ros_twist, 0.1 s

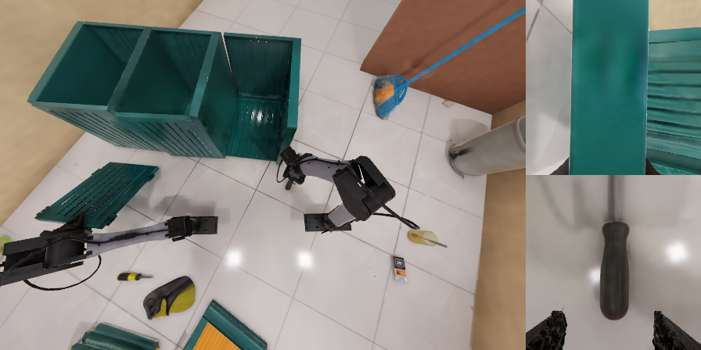R 233 -174 108, 7 -5 -100, -46 -89 1, 54. L 53 792 200, 87 29 -41, 44 -4 90, 17. Camera 27 -14 892, 27 0 -96, -2 -100 -1

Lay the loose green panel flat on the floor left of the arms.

right_twist: {linear: {x: 0.000, y: 0.000, z: 0.000}, angular: {x: 0.00, y: 0.00, z: 0.00}}
right_gripper: {position: 0.054}
left_twist: {linear: {x: -0.045, y: 0.013, z: -0.105}, angular: {x: -0.01, y: -0.12, z: 0.05}}
left_gripper: {position: 0.000}
